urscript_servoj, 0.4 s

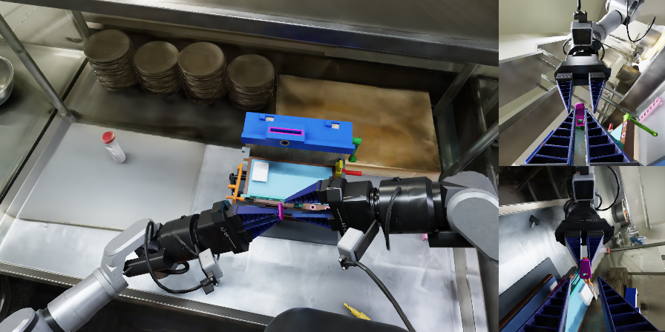R joints -70 -67 44 -108 53 -52 -26, 366 23 255, -6 88 -47, 31 47 83, 38. L joints -14 52 -26 -108 -4 -48 97, 349 52 247, 21 -89 41, -31 -46 -83, 14. Camera 95 54 851, 50 10 -86, 19 -98 0
servoj([-1.2240, -1.1726, 0.7705, -1.8792, 0.9240, -0.9061, -0.4589]) # right
rq_move(161) # right
servoj([-0.2417, 0.9130, -0.4478, -1.8858, -0.0622, -0.8347, 1.6941]) # left
rq_move(221) # left

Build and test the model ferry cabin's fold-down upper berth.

servoj([-1.2352, -1.1531, 0.7834, -1.8706, 0.9344, -0.9013, -0.4520]) # right
rq_move(156) # right
rq_move(255) # left
